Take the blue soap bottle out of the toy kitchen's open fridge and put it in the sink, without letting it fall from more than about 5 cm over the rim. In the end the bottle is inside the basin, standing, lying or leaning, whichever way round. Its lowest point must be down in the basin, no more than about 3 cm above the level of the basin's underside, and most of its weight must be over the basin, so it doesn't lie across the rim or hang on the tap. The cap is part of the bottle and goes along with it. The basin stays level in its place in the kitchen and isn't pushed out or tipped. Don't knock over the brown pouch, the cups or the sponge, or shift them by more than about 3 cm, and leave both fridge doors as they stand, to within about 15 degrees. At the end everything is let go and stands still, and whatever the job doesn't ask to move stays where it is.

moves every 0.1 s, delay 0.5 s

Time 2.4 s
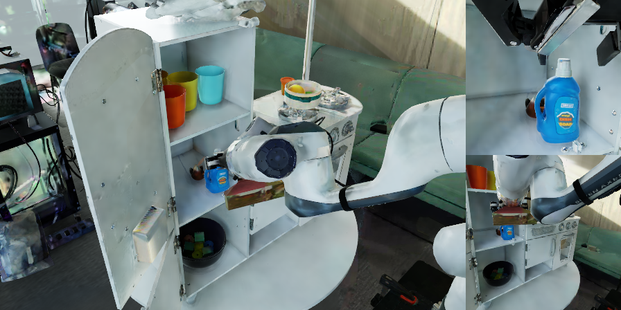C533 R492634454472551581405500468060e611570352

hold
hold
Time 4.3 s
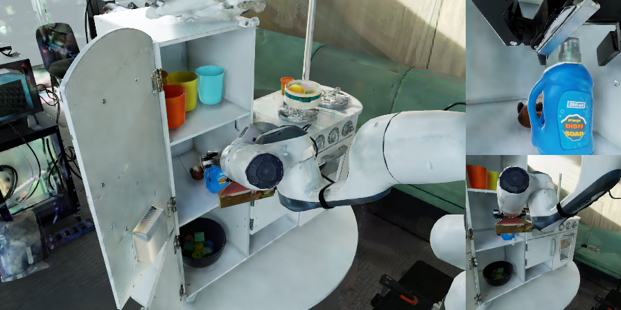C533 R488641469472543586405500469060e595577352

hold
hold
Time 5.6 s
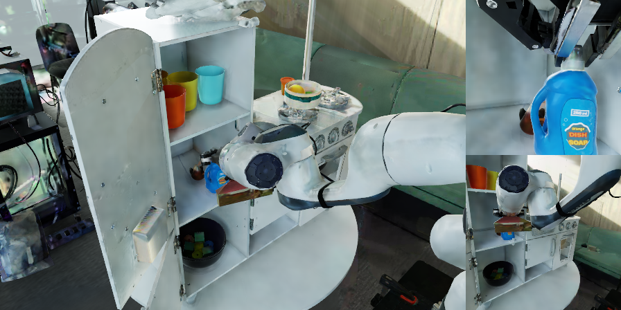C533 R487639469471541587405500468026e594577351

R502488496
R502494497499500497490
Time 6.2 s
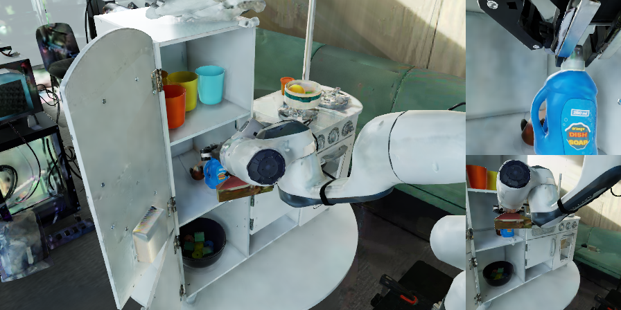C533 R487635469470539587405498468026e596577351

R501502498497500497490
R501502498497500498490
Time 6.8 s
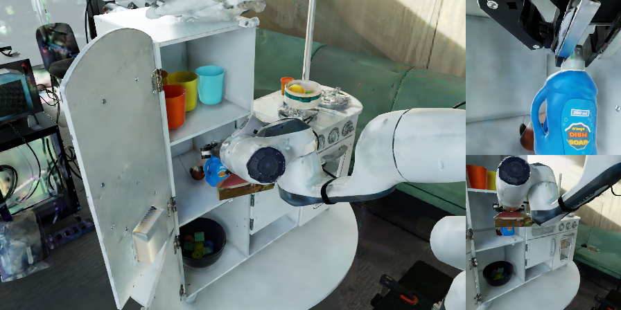C533 R488633469471539587405500468026e597576351

hold
hold
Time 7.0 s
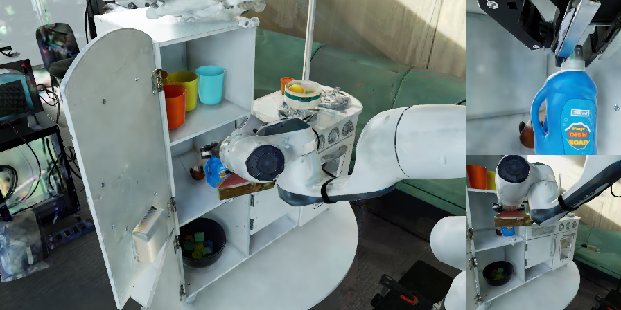C533 R488633468471540587405500468026e598575352

hold
R507496491502499500490
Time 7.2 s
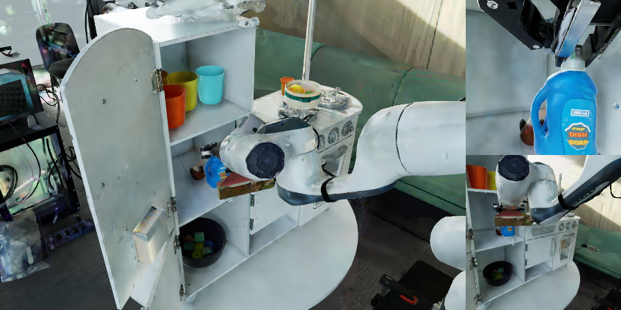C533 R488634468471542586405500468026e599574353

R515493482
R529487465502497500490
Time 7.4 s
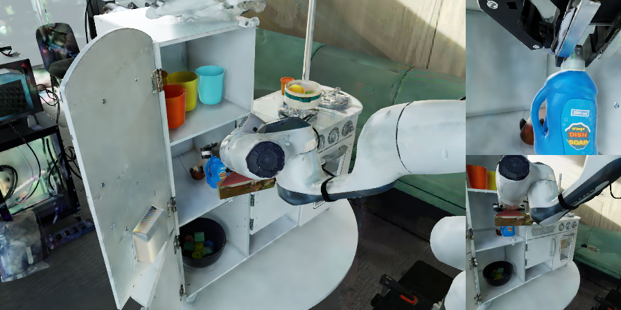C533 R488634468471542586405500468026e599574353

R542485452501496500490
R554482445501495500490
R561479443502494500490
R567476461502490500490
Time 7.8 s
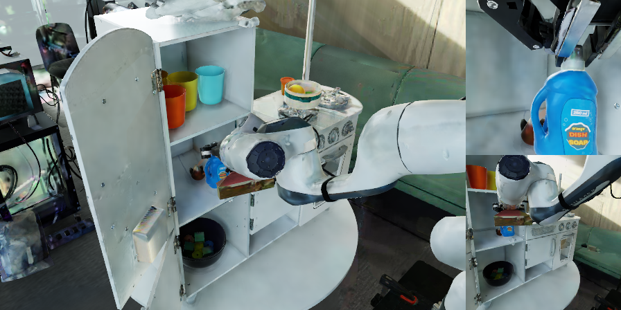C533 R488633467471542586405500468026e600574352

R571473480503487501490
R572472509502481502490
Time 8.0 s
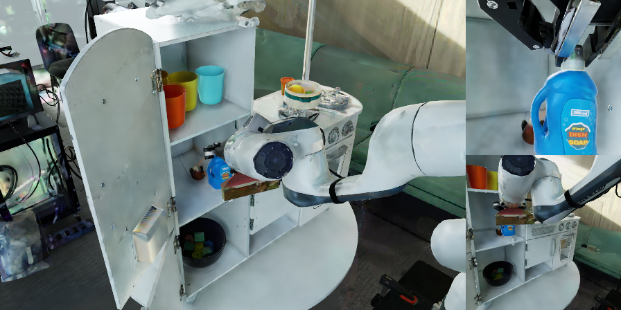C533 R489631464469542586406500467026e603573351

R571474529501477502490
R568476541500474502490
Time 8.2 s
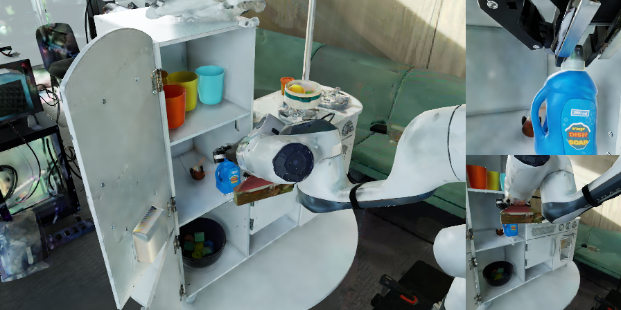C533 R496628454466543584407500463026e615573345

R564479544500472501490
R553481544500471500490
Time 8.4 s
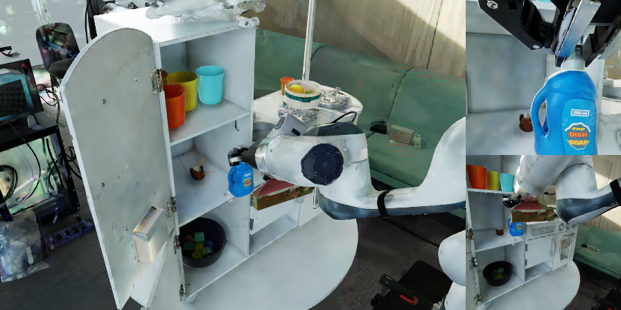C533 R505624448462542582409501458026e627573340

R545482545500470500490e600511606
R523486553500473500490e577509613
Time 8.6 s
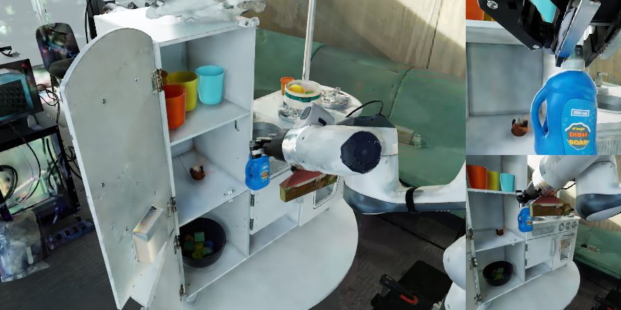C533 R512620448458542580412501453026e636574338

R506489562501476501490e553509616
R482493571501482501490e510496609
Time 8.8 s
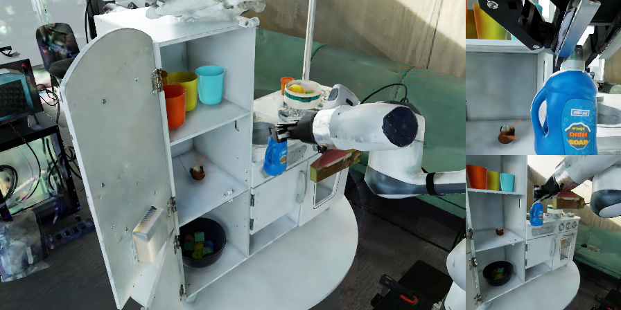C533 R526613457447541574419500442026e647574343

R460498577501489500490e471485598
R443500576502494499490
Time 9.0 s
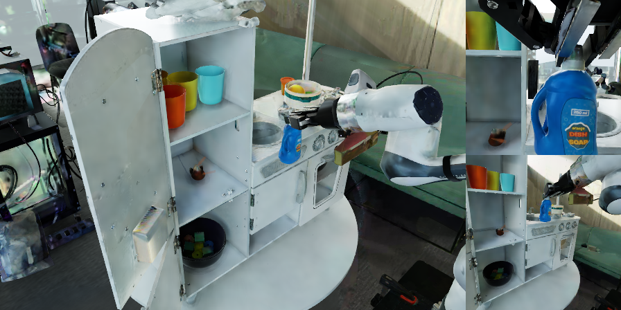C533 R534610463441541570423500436026e655573349

R434497572503497499490
R437495563504499500490
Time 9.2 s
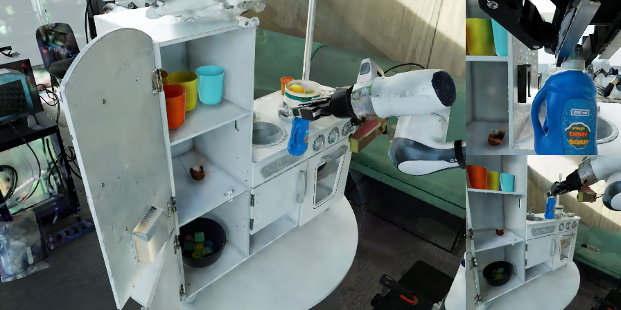C533 R540607470432541561433500426026e669574364

R445494556504500501490
R461498542505500502490
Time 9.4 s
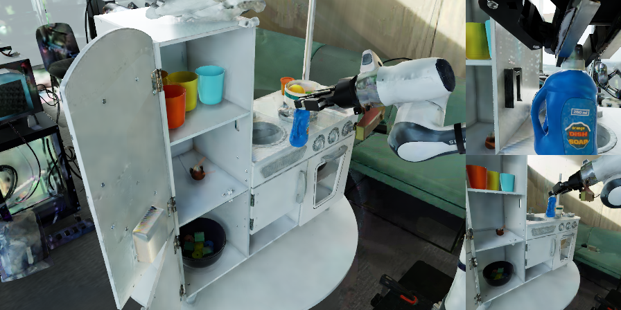C533 R540607480427541554440498420026e674574379

R475504530504500503490
R487511518504500503490
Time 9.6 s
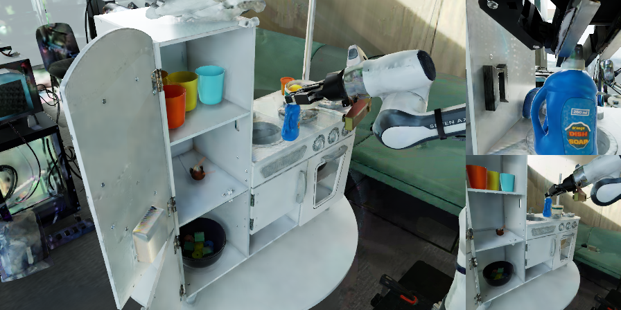C533 R534609491426543551442498418026e669572392

R494516510503500503490
R497524504502500503490
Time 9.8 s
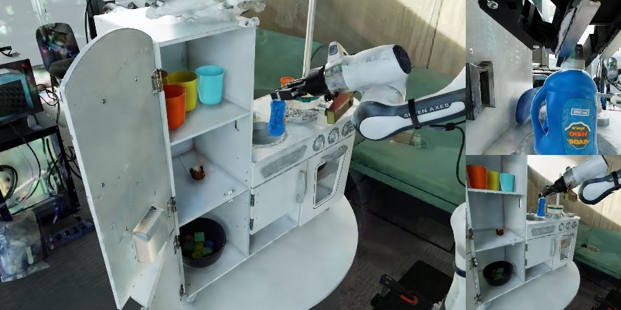C533 R526610500426544550443498418026e660570401

R498531500502500503490
R499533497501500503490
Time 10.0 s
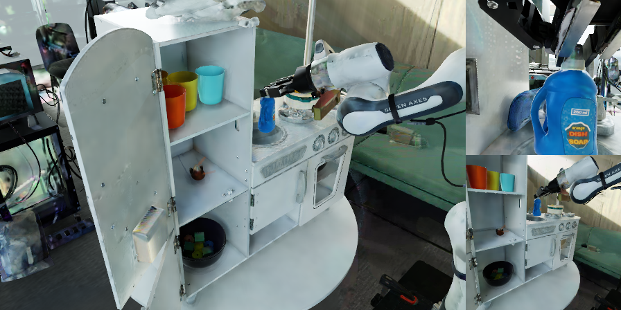C533 R520611506426544551443499418026e652569406

R499532495501500503490
R499524496501500503490
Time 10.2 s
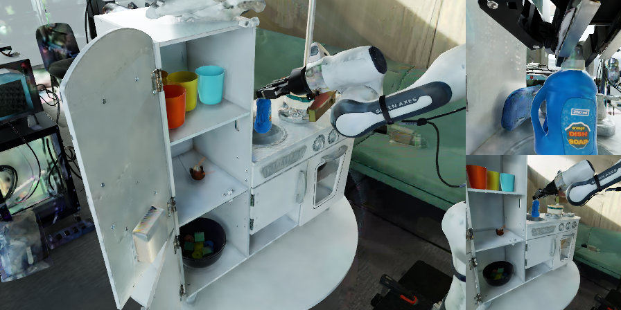C533 R518614509426544551443500418026e649569408

R499518496502500503490
R499513497502500503490
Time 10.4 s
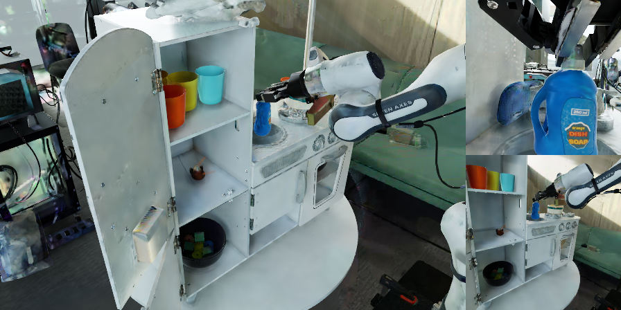C533 R518618510426543552443501418026e646569409

R499509497501500503490
R498507497501500503490
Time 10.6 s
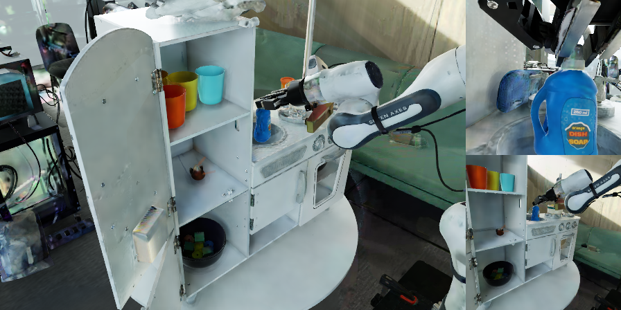C533 R518622510426543552443501418026e644569410

R498504497501500503490
R499502497501500504490
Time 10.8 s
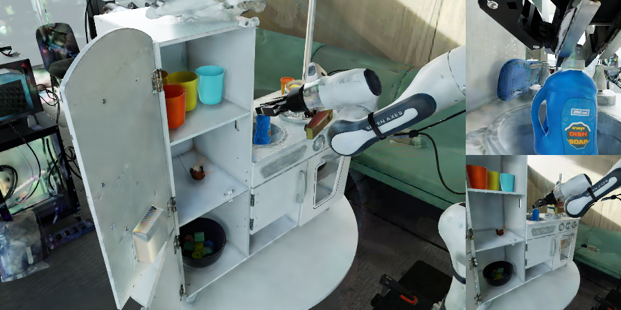C533 R518628509426543552443501418026e641568410

R499500497501500504490e500501502
R500499496501499503490e502501502
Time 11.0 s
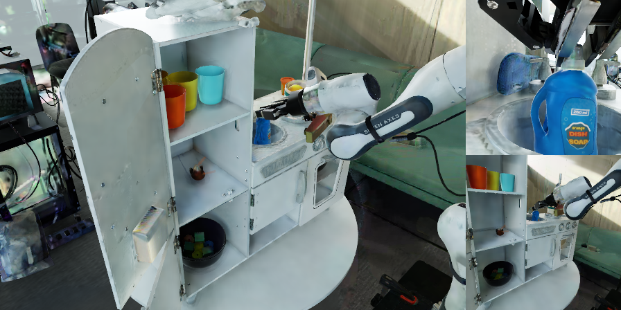C533 R519630509426543552443501418026e639568410

R499498495500499503490
R499498494500499503490
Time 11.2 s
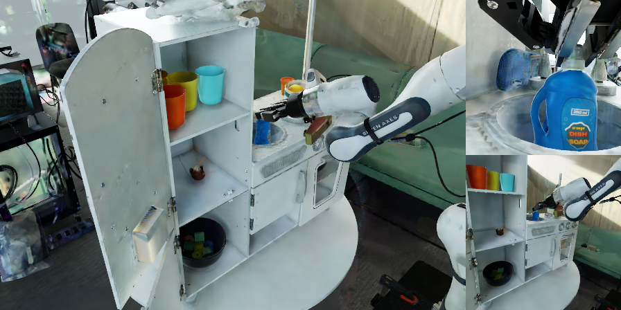C533 R518631510427543552443501418026e638568410

R499498495500499503490
R500499496
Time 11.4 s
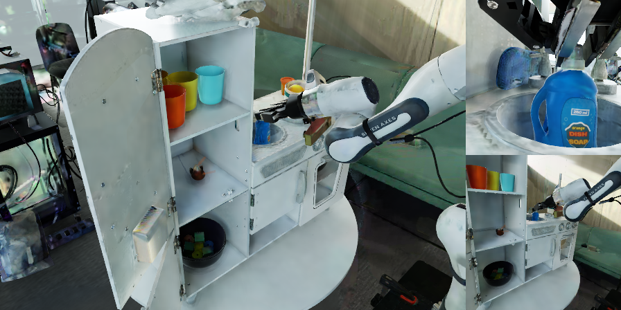C533 R518632510427543552442501418026e637568410

R500499497
hold
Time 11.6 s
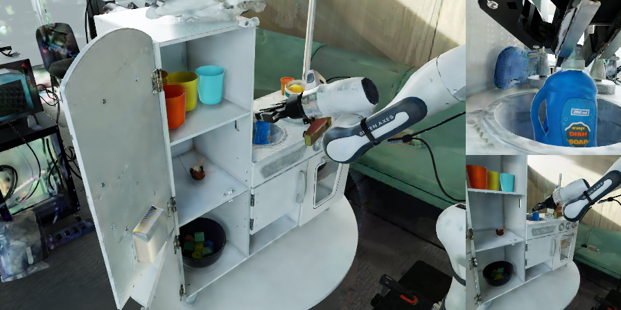C533 R518632510427543553442502418026e637568410

hold
hold
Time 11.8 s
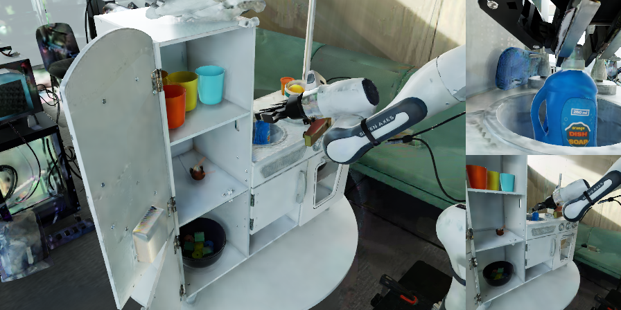C533 R518632510426542553442502418026e637568410

hold
hold
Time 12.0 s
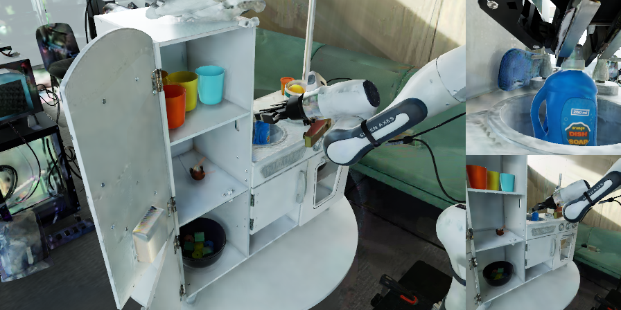C533 R518632509426541553443501418026e637568410

hold
hold
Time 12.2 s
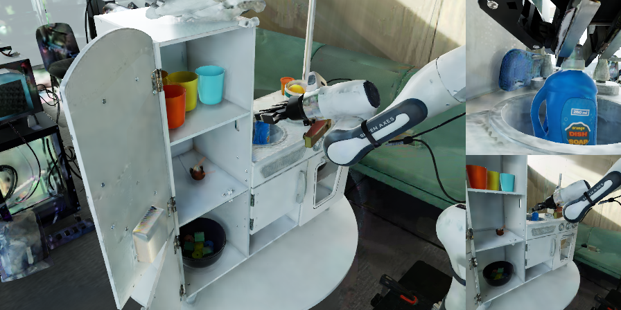C533 R518632509425541552443501418026e637568411

hold
hold
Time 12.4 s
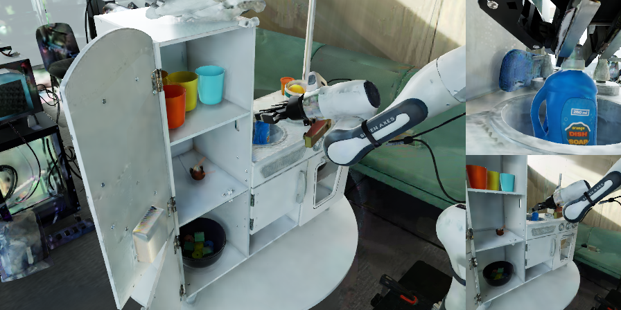C533 R518632509425541552443501418026e637568411

hold
hold
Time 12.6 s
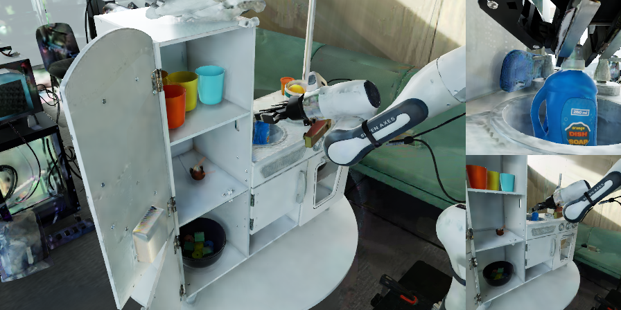C533 R518632508425541552443500418026e638568411

R500500500500500500540
R501501500500500500540
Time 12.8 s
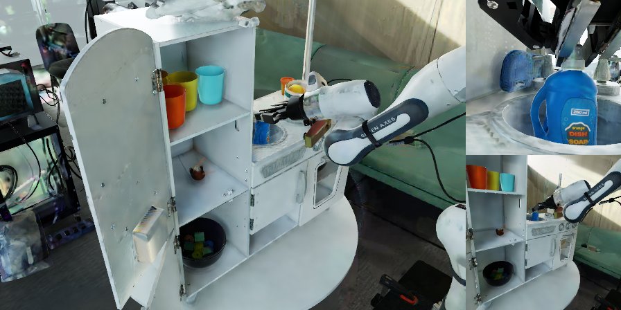C533 R518632508425541552443500418026e638568411

R501501500500500500540
R501501500500500500540
R507494496500500500540
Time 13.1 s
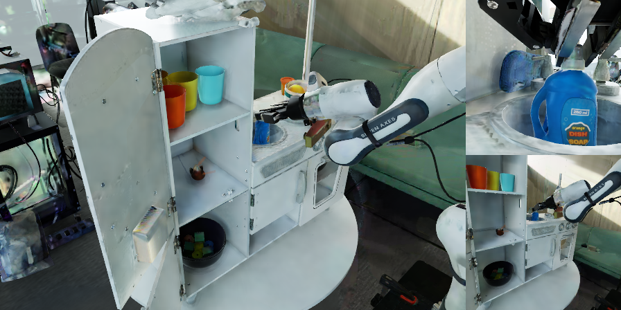C533 R518631508425541552443500418026e638568411

R513487492500500500538
R525476485500500500529
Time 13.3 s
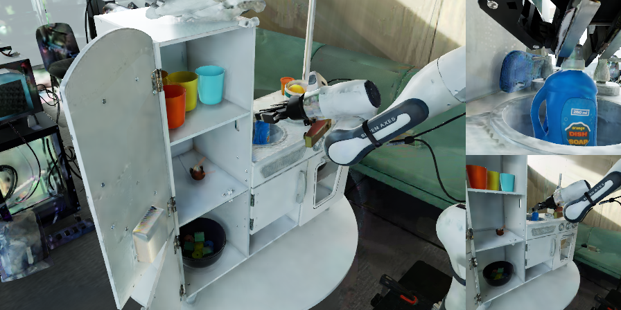C533 R518631508425541552443500418030e638568411

R534469480499500499519
R535469478499500499510
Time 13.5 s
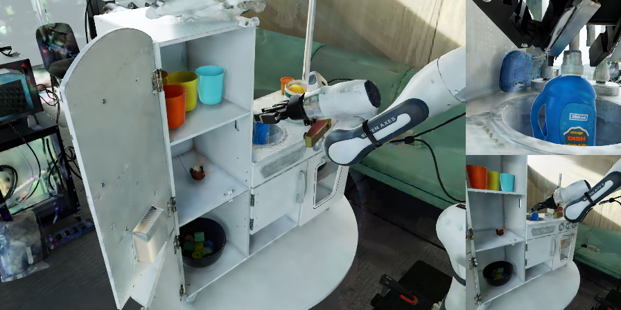C533 R518631509425541552443500418049e638568411

R533470478
R523480482
